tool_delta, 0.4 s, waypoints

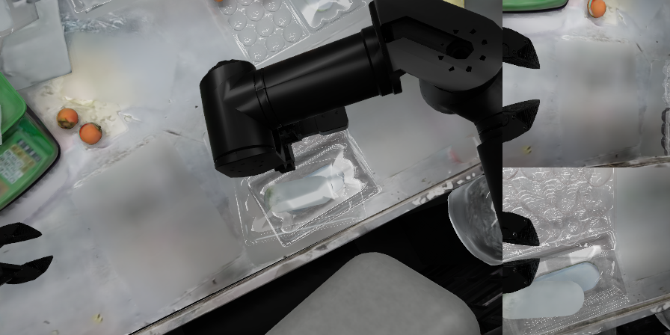R 69 902 209, 25 97 6, 23 0 -97, 16. L -378 882 34, 39 89 23, 51 0 -86, 42. Camera 1025, 0 98 20, 100 0 0

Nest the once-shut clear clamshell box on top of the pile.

R501497502507500475484 L501500500499500500501
